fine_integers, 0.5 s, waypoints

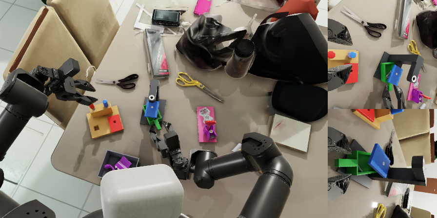R 476 -9 42, 82 39 -42, 43 -90 0, 42. L 528 247 184, 24 -56 -79, -93 -38 -1, 39. Camera 32 -48 1164, 42 2 -91, 7 -100 1
47613,-878,4173,-24059,-5426,-15392,4163,52810,24735,18420,22209,-14942,7640,3926

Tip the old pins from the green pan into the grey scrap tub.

47583,-727,4036,-24037,-5404,-15405,0,52833,24743,18440,22214,-14949,7659,4006
